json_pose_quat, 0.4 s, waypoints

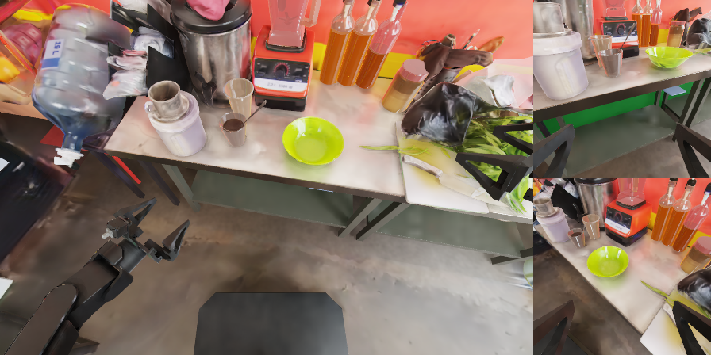R 451 -323 297, 76 49 -43, 54 -84 -1, 99. L 418 246 84, 84 -52 -13, -53 -85 -1, 99. Base. Camera 218 25 594, 50 -1 -86, 0 -100 1
{"right": {"position": [0.451, -0.323, 0.297], "rotation": [0.153, -0.812, -0.236, -0.512], "gripper": 0.099}, "left": {"position": [0.418, 0.246, 0.084], "rotation": [0.177, 0.722, -0.210, 0.635], "gripper": 0.099}, "base": [0.000, 0.000, 0.000]}

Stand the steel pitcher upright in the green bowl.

{"right": {"position": [0.451, -0.323, 0.298], "rotation": [0.154, -0.810, -0.243, -0.511]}, "left": {"rotation": [0.176, 0.724, -0.206, 0.635]}, "base": [0.020, 0.004, 0.010]}
